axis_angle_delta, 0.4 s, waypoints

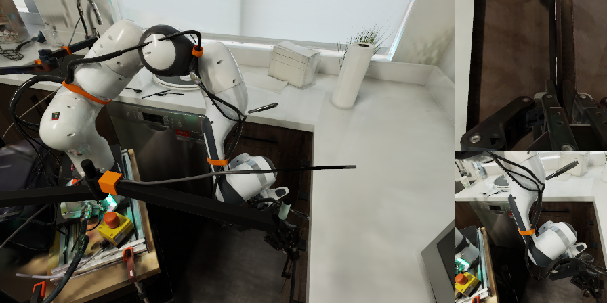R 488 -439 -117, 19 -81 -56, -50 41 -77, 15. Camera 157 -695 615, 30 70 -65, 92 -40 0

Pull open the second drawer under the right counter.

position: -6.9 5.8 -0.1; rotation: 0.87 -0.20 -0.46 0.5; gripper: 0.0
